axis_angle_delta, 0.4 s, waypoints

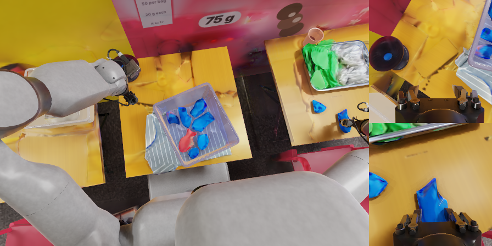R 277 -804 17, 32 -20 -93, -31 -95 9, 43. L 487 200 247, 20 0 -98, -83 -54 -17, 68. Camera 127 26 1129, 23 -3 -97, -15 -99 0

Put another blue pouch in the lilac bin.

right position: 1.4 0.1 6.9; rotation: 0.13 0.95 -0.29 2.0; gripper: 3.1
left position: 0.0 0.0 0.0; rotation: 0.74 -0.01 -0.67 0.1; gripper: 6.9
